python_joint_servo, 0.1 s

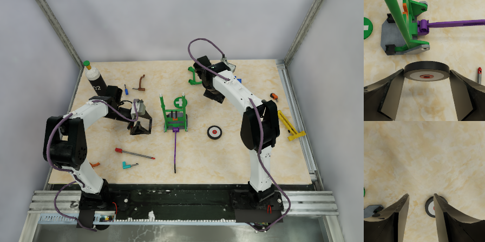R joints 28 116 106 -65 31 54, 415 -169 133, 41 -35 -84, -55 -83 8, 37. L joints -7 99 62 -42 63 79, 306 135 95, -2 -89 -45, -100 2 -1, 69. Camera -158 -46 946, 49 4 -87, 1 -100 -4
right.servo_j([0.485, 2.029, 1.845, -1.126, 0.541, 0.947])
right.gripper.move(0.037)
left.servo_j([-0.116, 1.729, 1.081, -0.735, 1.093, 1.378])
left.gripper.move(0.069)

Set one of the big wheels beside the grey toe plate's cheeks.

left.servo_j([-0.126, 1.776, 0.942, -0.368, 1.236, 1.202])
left.gripper.move(0.057)
